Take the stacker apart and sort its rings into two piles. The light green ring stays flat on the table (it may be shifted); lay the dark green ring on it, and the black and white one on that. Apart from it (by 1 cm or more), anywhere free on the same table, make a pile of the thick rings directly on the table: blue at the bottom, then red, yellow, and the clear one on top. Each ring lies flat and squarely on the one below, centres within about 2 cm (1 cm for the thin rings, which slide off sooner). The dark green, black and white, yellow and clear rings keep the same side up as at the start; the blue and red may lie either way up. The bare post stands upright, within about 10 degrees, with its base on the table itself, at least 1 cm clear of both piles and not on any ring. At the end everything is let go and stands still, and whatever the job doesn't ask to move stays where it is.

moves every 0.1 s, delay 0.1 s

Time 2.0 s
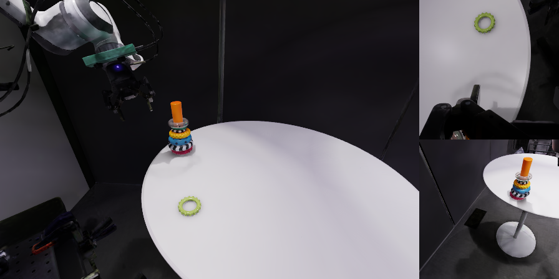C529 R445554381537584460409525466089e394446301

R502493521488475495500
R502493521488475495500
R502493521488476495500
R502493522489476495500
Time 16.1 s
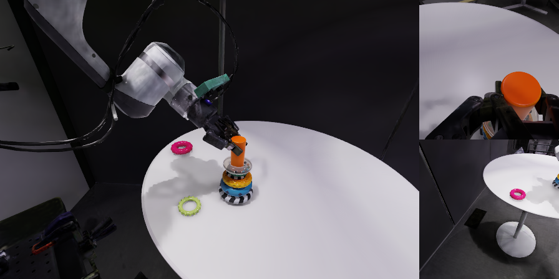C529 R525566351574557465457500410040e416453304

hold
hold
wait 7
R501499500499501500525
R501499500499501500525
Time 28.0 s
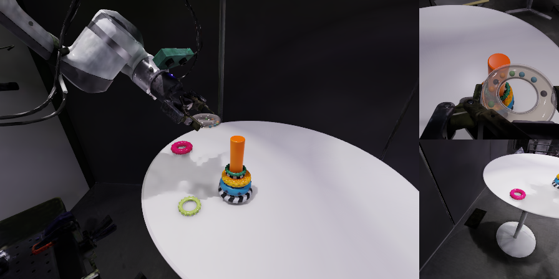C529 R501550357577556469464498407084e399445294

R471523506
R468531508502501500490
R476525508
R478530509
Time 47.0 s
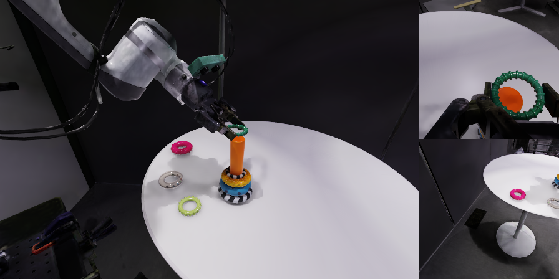C529 R522553351574557464457499410064e410449299

R503499501
R502499501
R502499501
hold
hold
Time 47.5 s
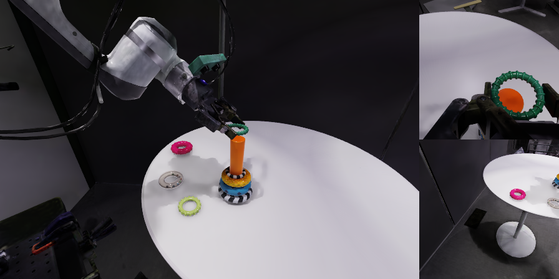C529 R522553351574557464457500410064e410449299

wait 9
R493500497
R486499494500501500490
R472496488500503500490
R460493482500504500490
R454489479501504499490
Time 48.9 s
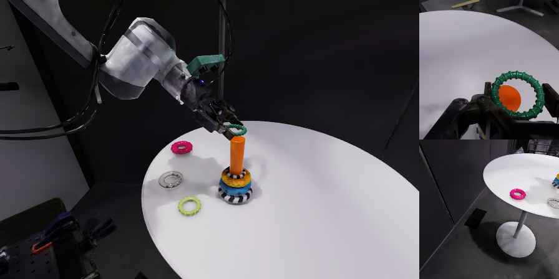C529 R520553350573558463455498410064e409449299

R449491476501504498490
R446496474502504498490
R445501473502505498490
R451514476502505498490
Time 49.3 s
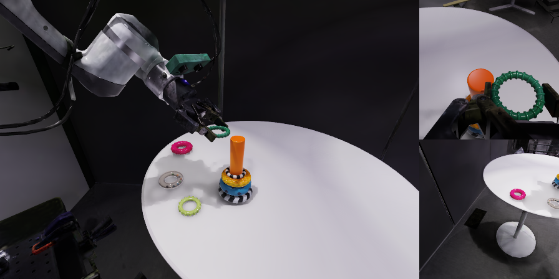C529 R508552346571558460452497412064e403446295

R459525479502505498490
R465534481502504498490
R473541485502504498490
R480545489502504497490
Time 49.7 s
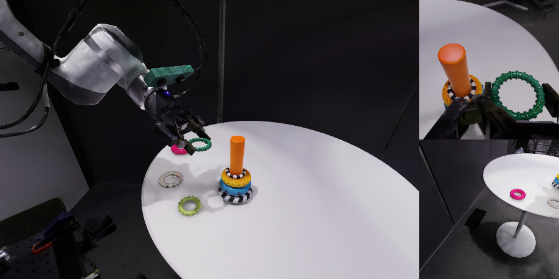C529 R497560341569558457449497414064e400445294

R485548493502503497490
R491537496501502497490
R493538498501501497490
R493539499502501497490
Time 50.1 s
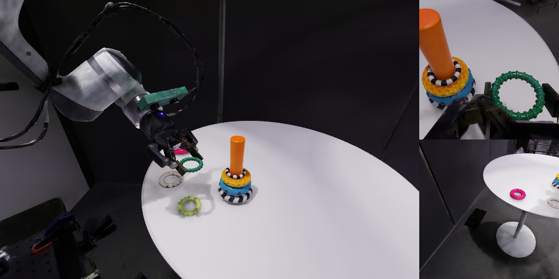C529 R492572337567558454445497417064e404447299

R493543500502501497490
R494548501502501497490
R496548502503501497490
R499538504503500497490
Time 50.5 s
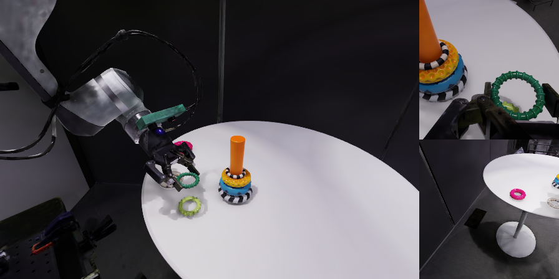C529 R489584336566557452443496418064e409451305

R502533506503499497490
R503528506503499498490
R503524506503499498490
R503521505503499498490
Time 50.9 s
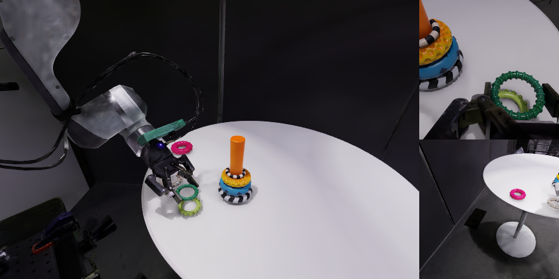C529 R488594335566557451442496418064e414455310

R504518505503498497490
R504516505503498497490
R503514504503498498490
R503513504503499498490
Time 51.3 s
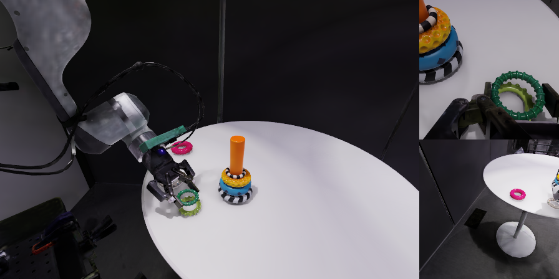C529 R488598336566557451442497418064e417458313

R503512503503499498490
R504512503503499497490
R504509503503498497490
R504507503502498498490
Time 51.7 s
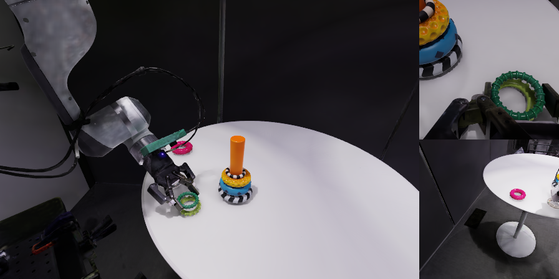C529 R488601336566557451442497419064e418460315

R503504503502498498490
R503502503503498498490
R503501502503498498490
R503501502503498498490
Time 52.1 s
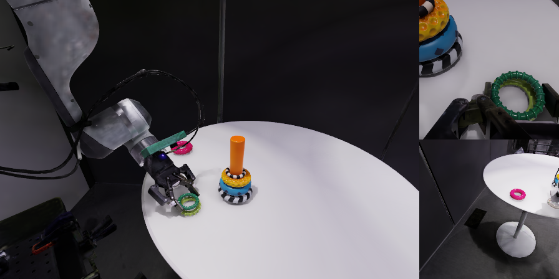C529 R488602336566557451442497418064e419461316

R502501501
hold
R499501499
R498501498
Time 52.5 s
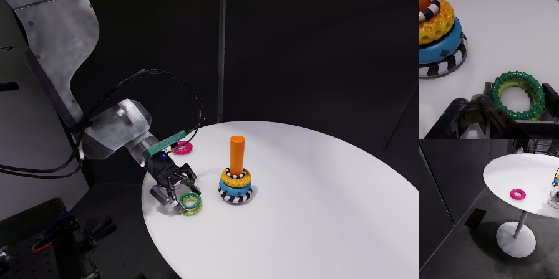C529 R490602337567557453443500418064e419461316

R498501498
R498501498
R498500499
hold
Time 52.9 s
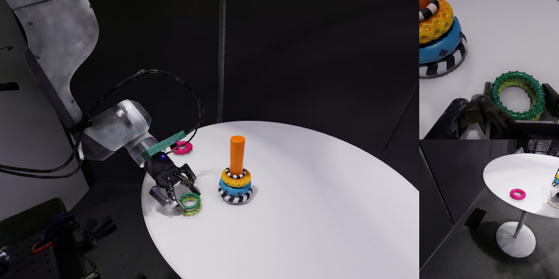C529 R489603337568557454444500417064e418461316

hold
hold
hold
R501498499
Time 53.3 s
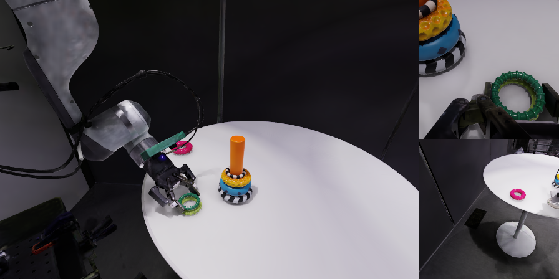C529 R489603337567558454444500417064e418461316

R501498499
R501498499499501500514
R501498499499501499511
R501498499499501500511
R501498499499501500505
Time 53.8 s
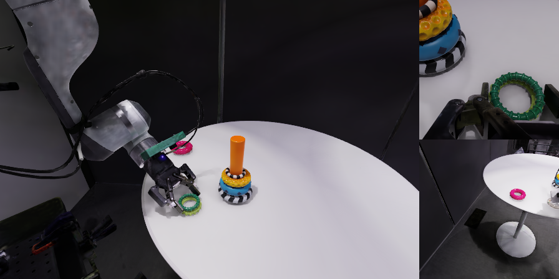C529 R489603337567558454444500417072e418461316

R501498499
R501498499
R501498499
hold
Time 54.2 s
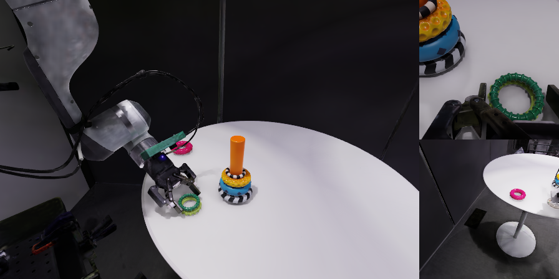C529 R489603337567557454443500418075e418461316

hold
hold
hold
R498493503
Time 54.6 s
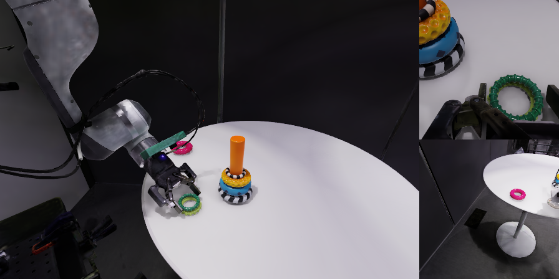C529 R489603336567557453443500418075e418460316

R496486504
R495472509500499500507
R495460513500498499506
R505459520500496499505
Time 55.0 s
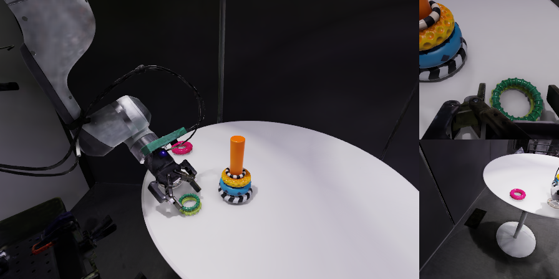C529 R489599338567557452442499418079e417459314

R514463524500494500500
R518472522500493500500
R524479524500493500500
R528485525500493500500
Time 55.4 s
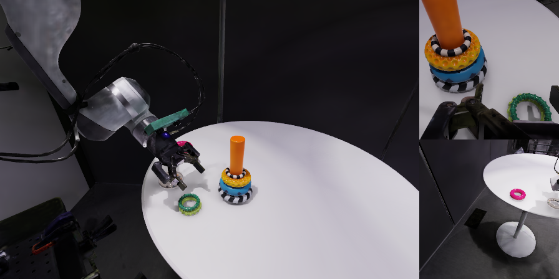C529 R493587344570557456447500415081e413455310

R530488526500493501500
R526493522500494501500
R524496520501494501500
R521500518501494501500
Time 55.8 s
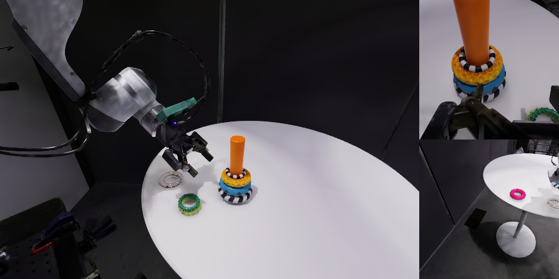C529 R500581350571556459450499413081e413454310

R519502517501494501500
R518504516501494500500
R516505515501495500500
R513507513500496500500
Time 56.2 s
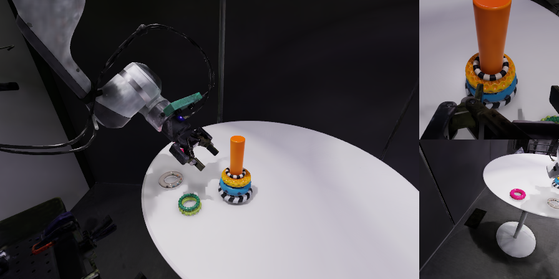C529 R504578354572557461453500412081e414455309

R512507512500496501500
R512507512500496501500
R513506512501496500500
R512506511501496500500
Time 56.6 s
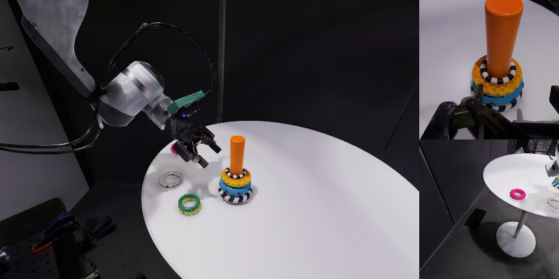C529 R507578355573557462454499411081e414455310

R510508510501496500500
R508509508501497501500
R506510507501497501500
R506510507501497501500
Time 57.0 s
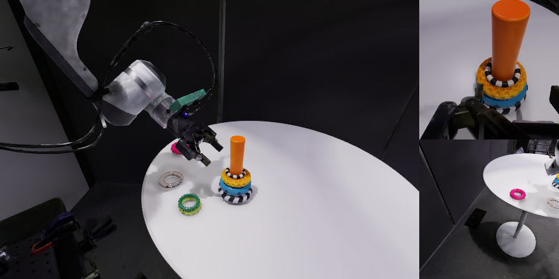C529 R508577357573557463455499411081e415455310

R505509506501497500500
R505509506
R504508505
R503506504
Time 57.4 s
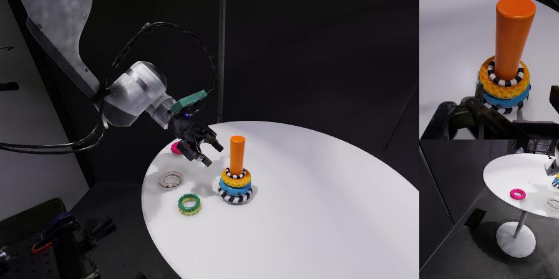C529 R509578357574557464457499410081e415456310

R502503503
hold
hold
hold
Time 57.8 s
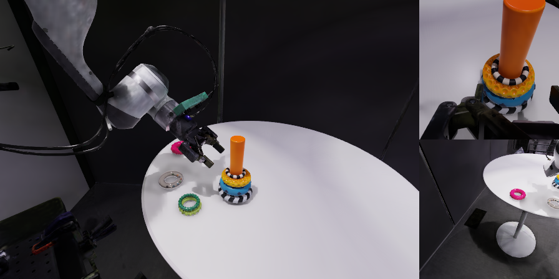C529 R510580358574557465458499409081e416457311

hold
hold
hold
hold
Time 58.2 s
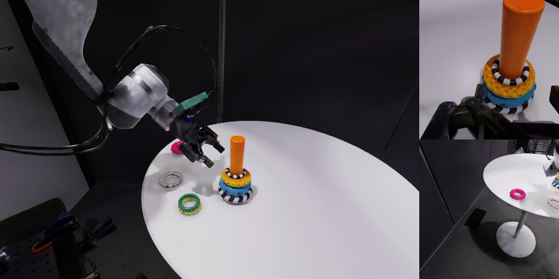C529 R510579358574557465457500410081e417457311

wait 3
R499499499
hold
hold
R499499499
R498499499
R498499499
R504501496
R509503494
R519506489
R525510487
R524511489
R524513491
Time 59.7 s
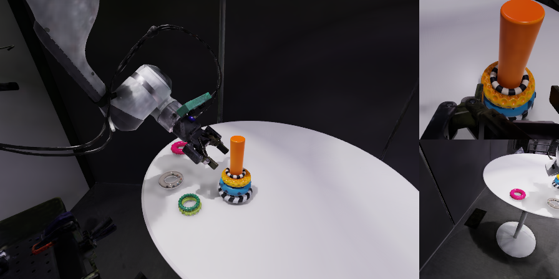C529 R514579355575556465458500409081e417457311

R523513495
R522513497
R518512499
R516513500
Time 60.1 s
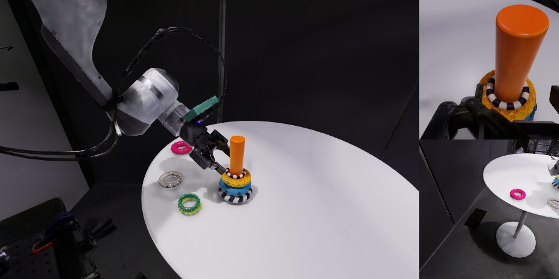C529 R518581352575556465457500410081e420458311

R514513501
R514513501
R513512502
R512512501
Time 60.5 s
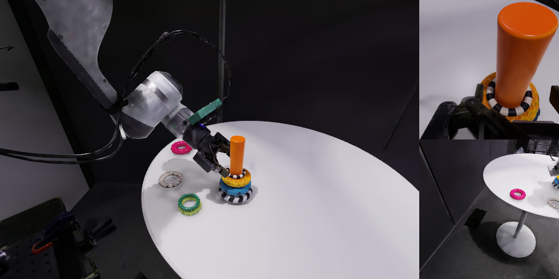C529 R521583351575556465458500409081e421459311

R512513501
R511513501
R510511502
R509509503
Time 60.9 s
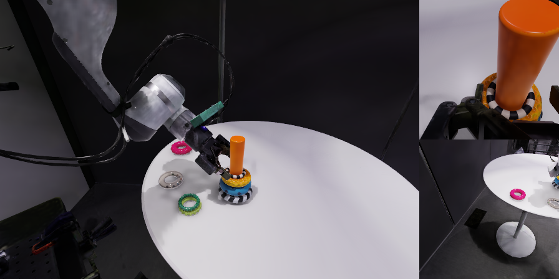C529 R522585351575556465458500409081e422460312

R508507503
R508507503
R507506503
R506506502
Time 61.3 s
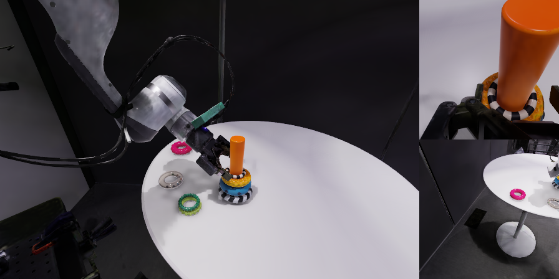C529 R522585351575557465457500410081e423461312

R504505502
R502503502
hold
hold
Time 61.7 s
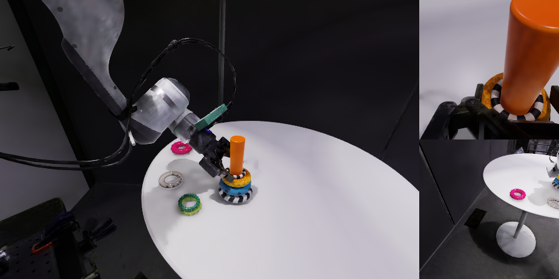C529 R524587351574557465457500410081e424462313

R498499501
R498499500
R498499500
R499498499
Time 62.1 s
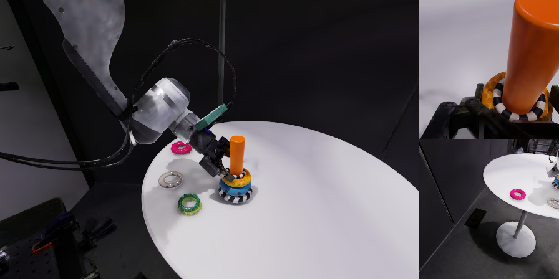C529 R524587352574557465457500410081e425463313

R499498498
R499498498
R499498498
R499498499
R499498499
R499498499
R499498499
R499498499
R499498499
R499498499
R499499499
R499500498499500500460
R498500498499500501460
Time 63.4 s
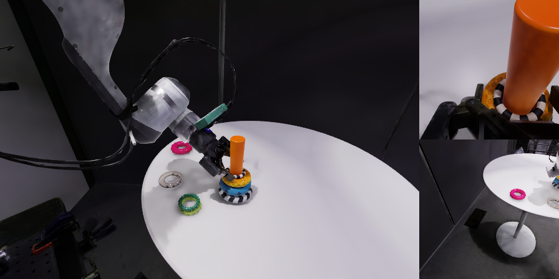C529 R524587352574557465457501410080e425462313

R499500498499500501460
R498501499499500501460
R498504500499500501460
R499504500499500501460
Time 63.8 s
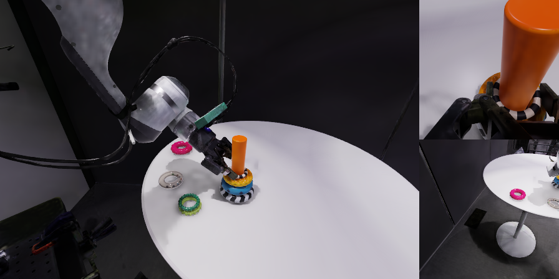C529 R524586351575557465457500410060e424462313

R499503500500500501460
R499503500
R499503500
R499503500
R499503500
R500503500
R500503500
R500503500
R500503500
R500503500
R500503500
R500503500
R500503500
R500503500
R500503501
R499497500
R499490500
R498477500
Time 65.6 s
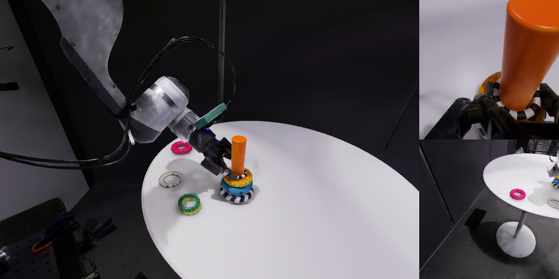C529 R524586351574557465457500410060e424462313

R498464500
R499447500
R498432500
R497424499
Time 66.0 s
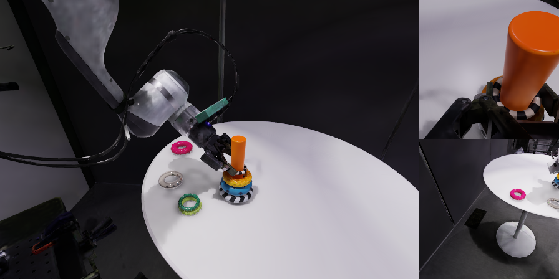C529 R524581352573559464456499410059e422459311

R495421497
R495428495498499497490
R494436494498500497490
R494450493498500498490
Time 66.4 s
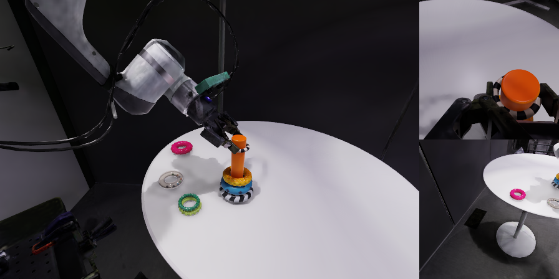C529 R524563353573559466457501410059e415453304

R495461493
R496472493498500498490
R497480493498501497490
R497484494498501497490
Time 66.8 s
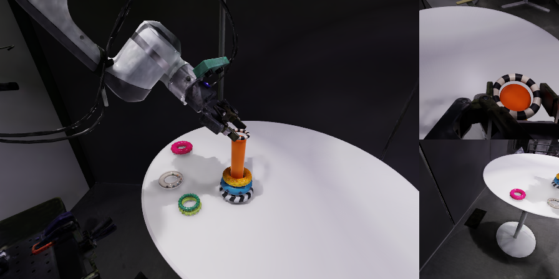C529 R523555353573559466458501409059e412450301

R497485494498501497490
R498485495498501497490
R498484495498501497490
R498485496
